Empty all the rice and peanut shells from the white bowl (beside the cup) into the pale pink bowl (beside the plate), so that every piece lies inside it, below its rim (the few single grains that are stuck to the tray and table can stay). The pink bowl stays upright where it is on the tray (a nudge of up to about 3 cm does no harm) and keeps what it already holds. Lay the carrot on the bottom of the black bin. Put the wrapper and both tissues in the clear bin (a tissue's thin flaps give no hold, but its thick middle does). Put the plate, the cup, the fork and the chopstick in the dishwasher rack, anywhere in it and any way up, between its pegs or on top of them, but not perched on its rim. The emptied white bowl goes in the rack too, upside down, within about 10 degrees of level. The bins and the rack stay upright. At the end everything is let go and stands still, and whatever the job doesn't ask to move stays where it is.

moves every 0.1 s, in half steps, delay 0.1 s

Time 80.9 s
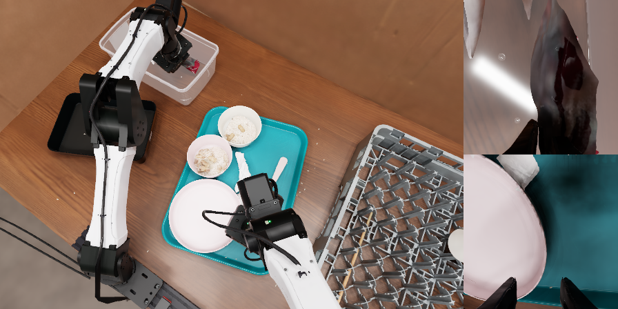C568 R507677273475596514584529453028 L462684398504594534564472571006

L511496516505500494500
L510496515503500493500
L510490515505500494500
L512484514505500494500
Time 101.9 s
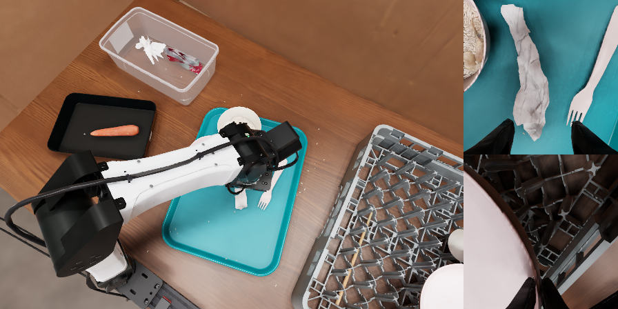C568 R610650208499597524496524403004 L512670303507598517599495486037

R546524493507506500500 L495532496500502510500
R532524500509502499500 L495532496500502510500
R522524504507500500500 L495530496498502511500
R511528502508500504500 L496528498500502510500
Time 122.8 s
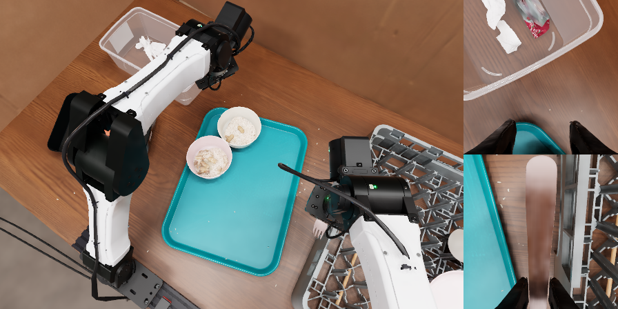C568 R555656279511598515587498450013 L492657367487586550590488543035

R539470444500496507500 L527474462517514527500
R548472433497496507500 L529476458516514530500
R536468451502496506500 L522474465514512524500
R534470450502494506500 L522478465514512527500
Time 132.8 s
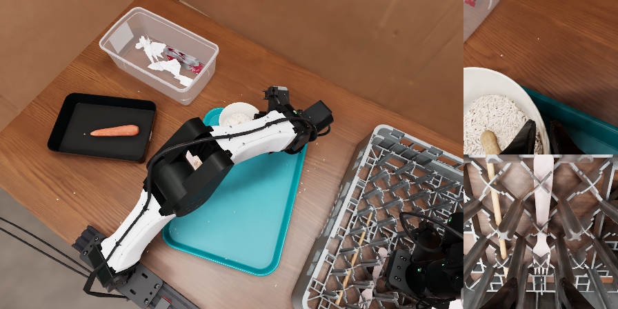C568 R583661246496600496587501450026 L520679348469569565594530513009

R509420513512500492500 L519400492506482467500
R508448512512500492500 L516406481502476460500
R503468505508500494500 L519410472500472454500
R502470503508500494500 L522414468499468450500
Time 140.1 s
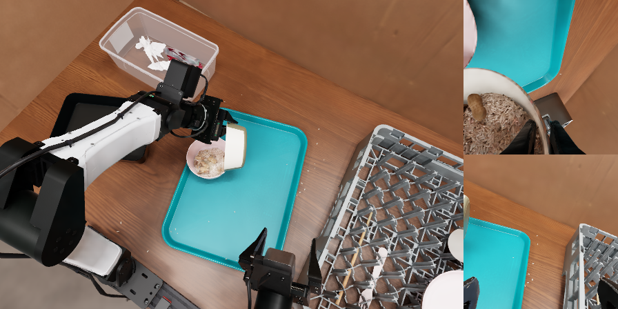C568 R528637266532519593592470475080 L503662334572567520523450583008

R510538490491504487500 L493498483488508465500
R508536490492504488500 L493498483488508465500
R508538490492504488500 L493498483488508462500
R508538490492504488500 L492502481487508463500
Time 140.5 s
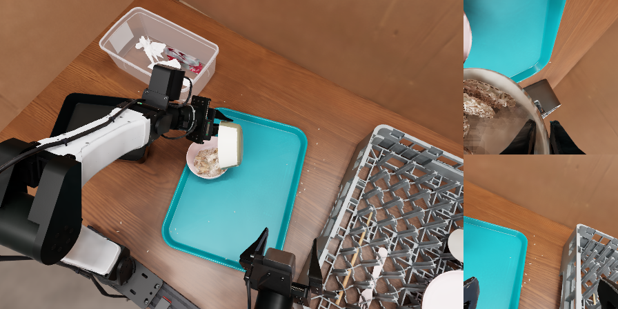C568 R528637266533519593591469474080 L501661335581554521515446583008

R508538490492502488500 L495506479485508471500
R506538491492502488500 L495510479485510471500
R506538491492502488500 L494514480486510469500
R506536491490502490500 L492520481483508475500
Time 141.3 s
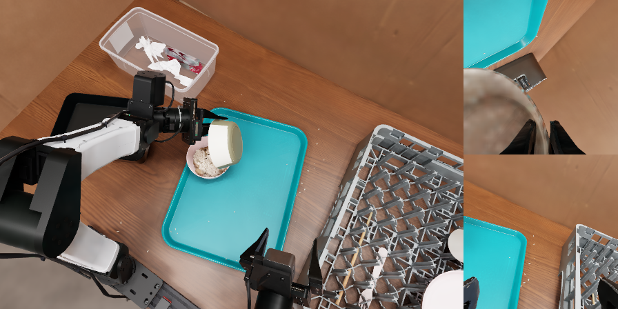C568 R528638266533519593591468474080 L499658334591538518506445584008

R507534493493502490500 L501526487488506496500
R506534491493502490500 L501526487489506495500
R506536491492502491500 L499526488488504496500
R506536491490502490500 L499528488488504496500
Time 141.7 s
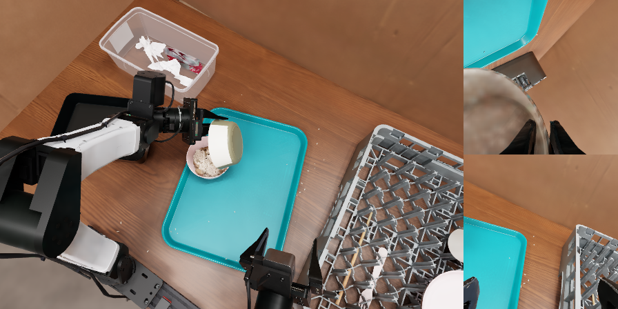C568 R528637266533519593591468474080 L499658334591538518506446584008

R506536491490502490500 L499528488488504496500
R507536493492502491500 L501528487488506496500
R507534493492502491500 L499528488488506496500
R506536491492502491500 L499528488489506495500
R506534491492502491500 L499526488488504496500
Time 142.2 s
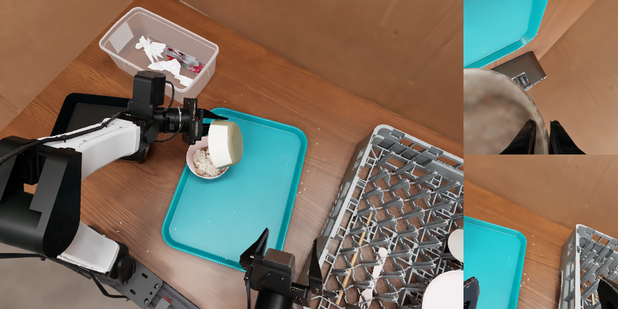C568 R528638266533519593591468474080 L499658334591537518506446584008

R507534493492502491500 L499526488488504496500
R507534493492502491500 L499526488489504498500
R506534491492502491500 L499526488491504497500
R506534491492502491500 L499526488491504497500
R507534493492502491500 L499526488489504498500
R507534493493502490500 L499526488489504498500
R507534493493502490500 L500526490491504497500
R506534491492502491500 L500526490491504497500
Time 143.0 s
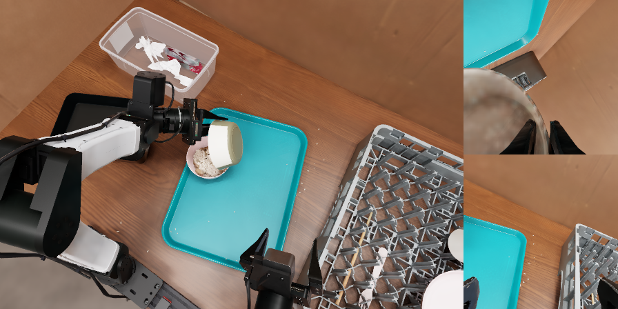C568 R528637266533518593591468474080 L499658334591537518506446584008

R506536491490504490500 L499526488489504498500
R507536493492504491500 L499526488489504498500
R507534493493502493500 L499526488489504498500
R505532494493502493500 L499526488488504496500
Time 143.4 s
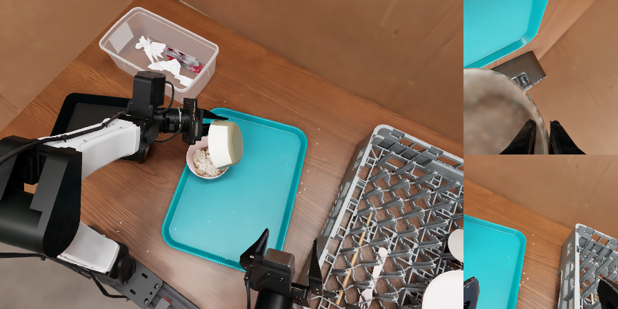C568 R528638266533519592591467474080 L499658334591537518506446584008

R482534510492502491500 L501500487488510496500
R458536527493502493500 L503474486488516496500
R456528528495504493500 L507460495497518495500
R451510534 L523438506512520489500
R447506539503506501500 L535438498514524488500
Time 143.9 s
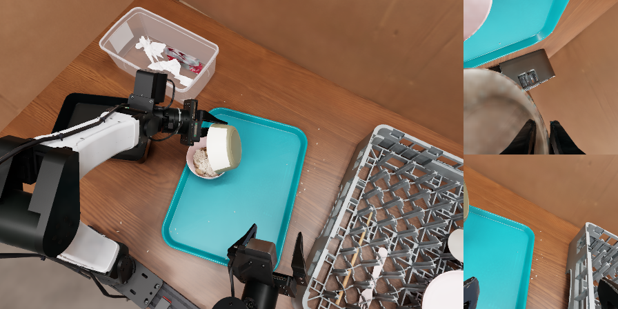C568 R522642270532522592590463477080 L499656332591541510510454588008

R455508534503506501500 L533454492508520490500
R453512535502506499500 L552464484508522490500
R447512539502506499500 L568474475506524491500
R455512534502506499500 L563480478503522491500
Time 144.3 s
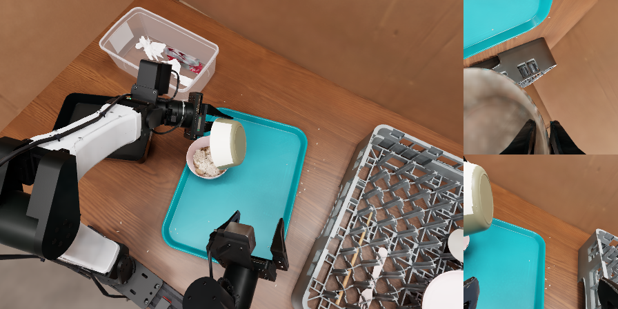C568 R512642277532522592590463477080 L505652329592539504517451586008

R465516534502506499500 L561484482502520492500
R475518534502506499500 L560492485497518492500
R476520536501506497500 L560496485495518493500
R485520525501506497500 L546504490494514495500
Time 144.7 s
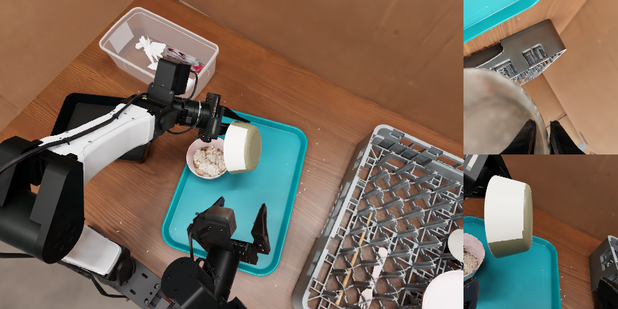C568 R506642283532521592590464477080 L514648326593537497523448582008

R497520524499506496500 L528508498493508497500
R505522525499506496500 L517508503495506496500
R509524528499504496500 L513508505495504496500
R513526525497504495500 L512508504495506496500
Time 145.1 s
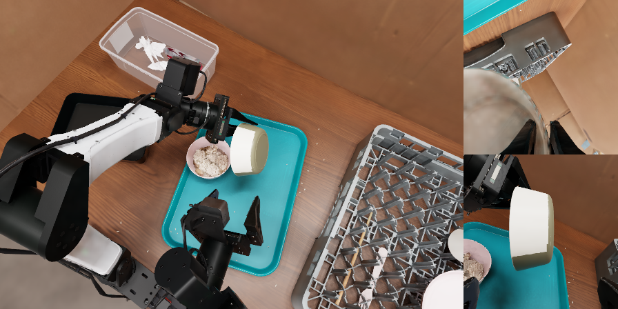C568 R505642287533519592591466475080 L516648325593536496524448582008

R509528523494502492500 L511510502493506497500
R504526524495500493500 L511510502496506498500
R504528524495500493500 L511510502494506499500
R506528523494500495500 L511510502493506497500
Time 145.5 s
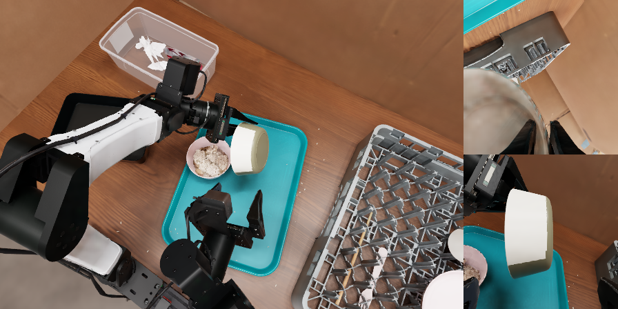C568 R506642290533519592590466474080 L516648325593536496524449582008

R505528518494500495500 L512510504496506498500
R504526512494500495500 L512510504496506498500
R501526509494502495500 L512510504496506498500
R500524507495502493500 L512510504496506498500
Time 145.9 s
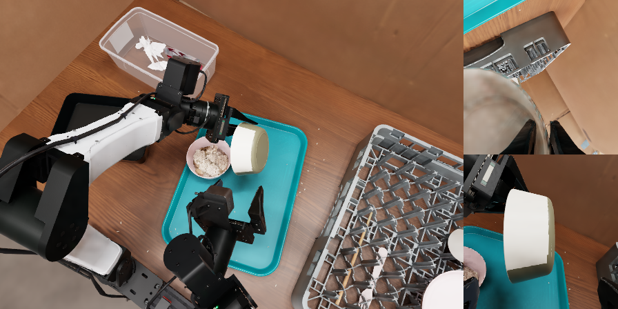C568 R506643291533520592591466475080 L516648325593536496524449582008

R502526506495502493500 L511512502496506498500
R503526505495502493500 L511512502496506498500
R503526505495502493500 L509510499496506498500
R503526505494502495500 L509504499498506497500
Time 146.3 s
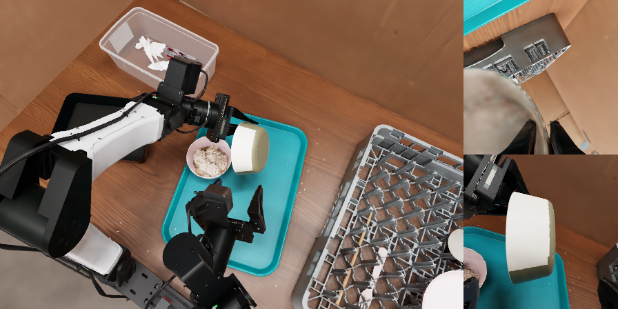C568 R506643291533520592590466475080 L516649326593537496524450583008

R503526505494502495500 L509504499498506497500
R503526505495502496500 L509504499498506497500
R503526505497502495500 L509504499498506497500
R503526505497502495500 L509504499498506497500
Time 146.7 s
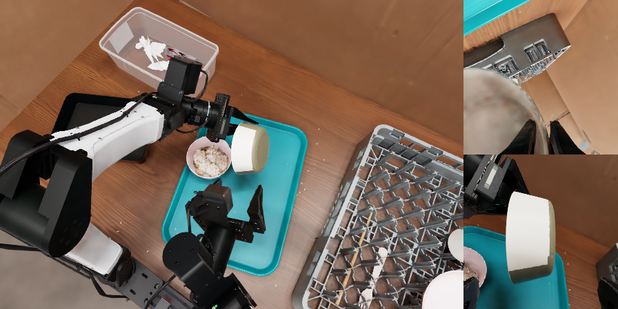C568 R506643291533520592590465475080 L516649326593537495524450583008

R505526504495502496500 L507502495
R505528504494502495500 L505500497
R505528504494502495500 L503498498
R505528504494502495500
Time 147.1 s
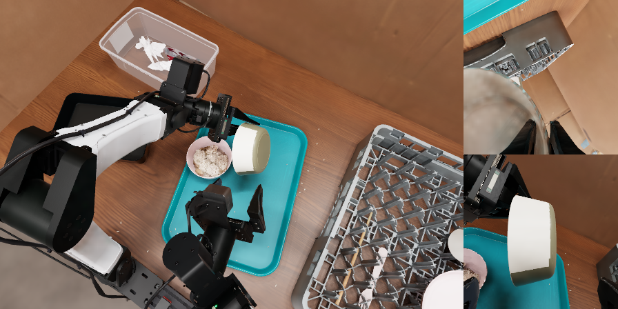C568 R506642291533519592591466475080 L517650326593536493525451583008

R505528504494502495500
R505528504494502495500
R505528504494502495500
R505528504494502495500
R505524504497502495500
R504514502
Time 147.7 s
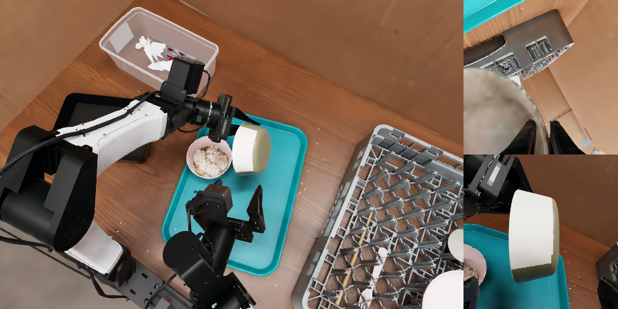C568 R506645292534521592590464475080 L517650326593536493525450583008

R503506501
R502504499
R502504499
R502504499
R507508514498498501500 L500500500500498500506
R513512530498494504500
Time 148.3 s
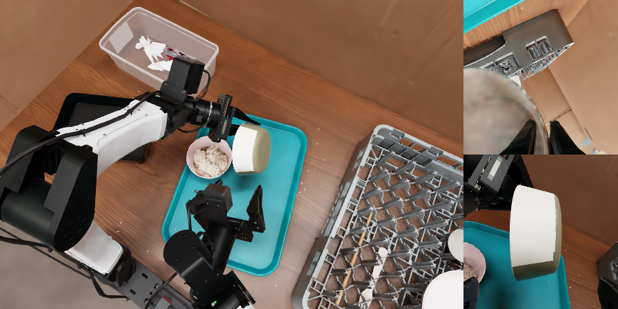C568 R507646292534521592590464475080 L517649326593535493525449582008

R515514543498494504500
R509514545498494501500 L498504497
R502512542497494499500 L498504497
R501510536499494498500 L498504497
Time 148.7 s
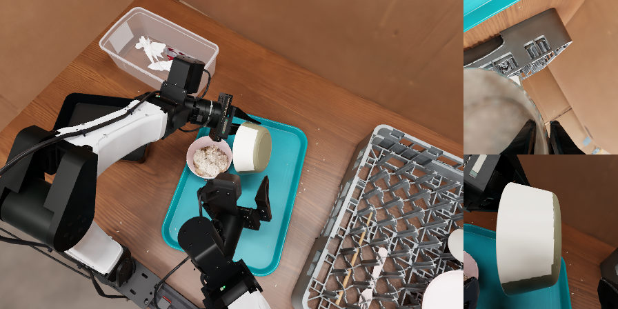C568 R510648299533522592590465476080 L518649326594535493525449582008

R499504527 L498504497
R499504523 L496504498
R499502520 L496504498
R500502522 L496504498
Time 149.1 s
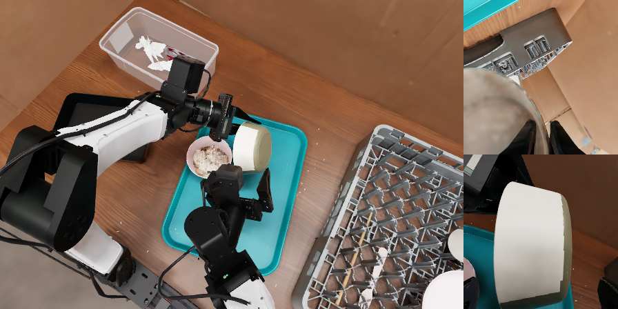C568 R511649303532522592591465477080 L518649326594535493525449583008

R500500517 L496504498
R500502517 L496504498
R499500520 L496504498
R500500517 L498504497
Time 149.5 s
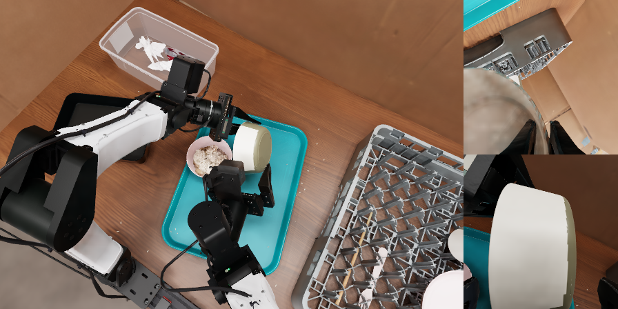C568 R512650305532522592591465477080 L518649326593535493525449583008

R498500511501498502495 L496502498
R496498505501498502495 L497500499
R496498505501498502491
R496498505501498502491
